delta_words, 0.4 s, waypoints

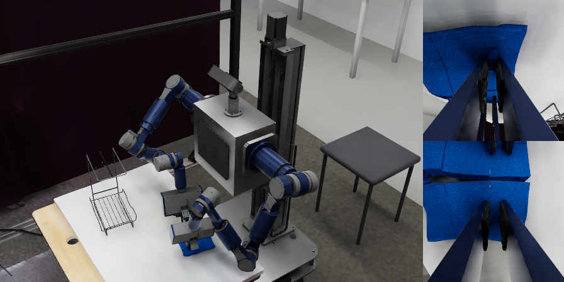R -101 1378 1405, 7 98 -20, -96 1 -29, 10. L -84 1376 1332, -14 91 40, -96 -2 -29, 8. Base. Head 0 48. Camera 1402, 0 56 83, 100 0 0

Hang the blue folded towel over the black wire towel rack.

R up 9 away 2 tipaway 0 close 10 L right 3 up 10 tipaway 0 close 8 B500500500 E500499
